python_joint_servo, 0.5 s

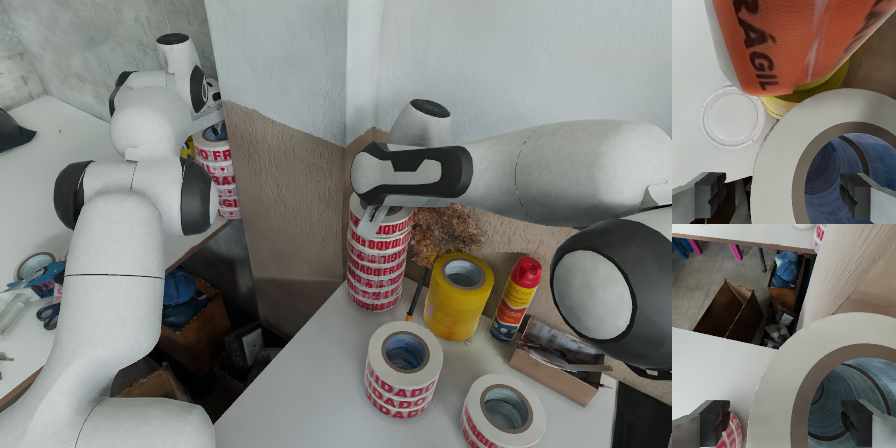R joints 19 24 16 -101 9 135 -10, 563 98 281, 5 29 -96, 99 -14 1, 76. L joints 15 53 12 -52 -9 116 14, 767 606 284, 20 9 -98, 82 -57 11, 78. Camera -126 -6 873, 73 19 -66, 26 -97 0
right.servo_j([0.329, 0.414, 0.283, -1.761, 0.152, 2.360, -0.166])
right.gripper.move(0.076)
left.servo_j([0.266, 0.916, 0.202, -0.906, -0.164, 2.026, 0.240])
left.gripper.move(0.078)

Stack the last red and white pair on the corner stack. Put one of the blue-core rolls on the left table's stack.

right.servo_j([0.301, 0.134, 0.352, -1.986, 0.253, 2.270, -0.308])
right.gripper.move(0.078)
left.servo_j([0.274, 0.562, 0.244, -1.367, -0.143, 2.107, 0.348])
